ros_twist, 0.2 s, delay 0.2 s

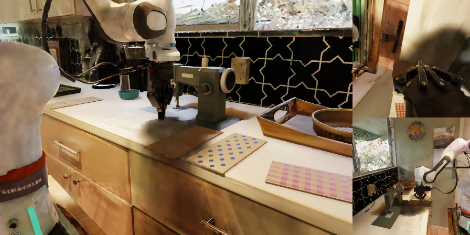R 405 21 68, -3 -2 -100, 94 34 -4, 0. Camera -74 -563 293, 65 70 -29, 73 -68 0

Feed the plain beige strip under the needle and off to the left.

twist: {linear: {x: 0.003, y: -0.104, z: -0.007}, angular: {x: 0.00, y: 0.00, z: 0.00}}
gripper: {position: 0.000}
